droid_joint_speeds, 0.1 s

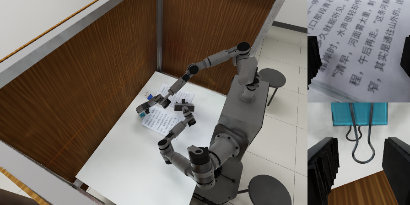R joints -7 110 138 23 89 -43 111, 555 18 38, 51 -2 -86, 38 90 21, 40. L joints 27 104 -7 -71 -11 45 -59, 291 -186 38, 30 -67 -67, -91 -41 0, 72. Camera 93 682 1207, 28 -53 -80, -89 -46 0

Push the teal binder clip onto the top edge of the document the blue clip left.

[-0.01, -0.01, -0.03, 0.02, -0.04, 0.03, 0.05, 0.44, 0.00, 0.00, 0.00, 0.00, 0.00, 0.00, 0.00, 0.00]
